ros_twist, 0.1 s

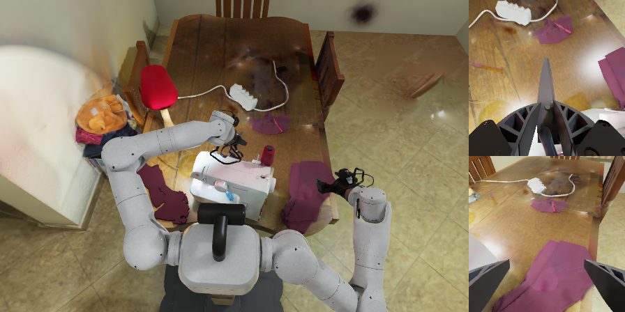R 357 -413 267, 73 31 -61, 38 -92 -2, 89. L 482 -17 322, 44 -20 -88, -41 -91 0, 24. Camera -182 -26 1272, 53 0 -85, 5 -100 3

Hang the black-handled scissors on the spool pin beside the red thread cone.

right_twist: {linear: {x: 0.000, y: 0.000, z: 0.000}, angular: {x: 0.00, y: 0.00, z: 0.00}}
right_gripper: {position: 0.089}
left_twist: {linear: {x: -0.009, y: -0.028, z: 0.003}, angular: {x: 0.03, y: 0.00, z: -0.01}}
left_gripper: {position: 0.000}
